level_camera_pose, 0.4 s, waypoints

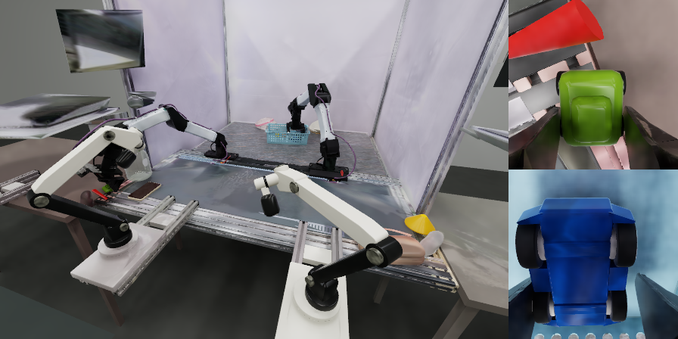R 283 533 1489, 5 96 28, 99 -2 -10, 74. L -628 526 843, -42 88 -21, -77 -23 59, 46. Camera 550, 0 46 89, 100 0 0
R571633622505596528599498490074 L343631461458588479423477559046

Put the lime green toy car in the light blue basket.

R571616619504593536599501488075 L357620453445582484427462556001
